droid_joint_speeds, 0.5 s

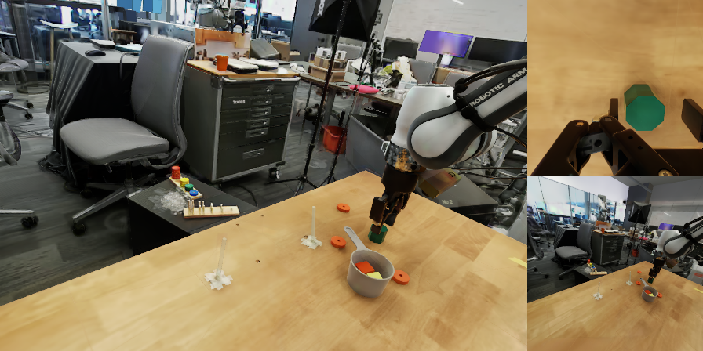R joints -13 49 5 -97 -7 144 -7, 653 -96 47, -2 1 -100, -4 100 1, 64. Camera 383 568 464, 66 -60 -45, -62 -78 13

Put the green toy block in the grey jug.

[0.00, 0.00, 0.00, 0.00, 0.00, 0.00, 0.00, 0.28]
